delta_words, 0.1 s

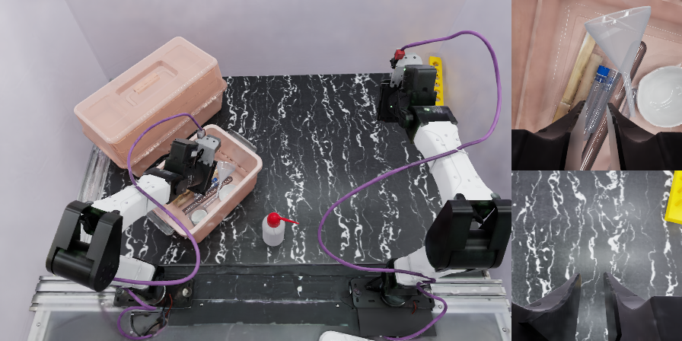R 318 716 602, 0 59 81, 100 1 -1, 23. L -173 887 483, 29 77 57, 89 0 -45, 23. Camera 941, -3 86 50, 100 3 0

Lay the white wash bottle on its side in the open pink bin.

R right 0 close 1 L right 16 up 60 near 14 tipaway 3 ccw 1 tipright 1 open 1
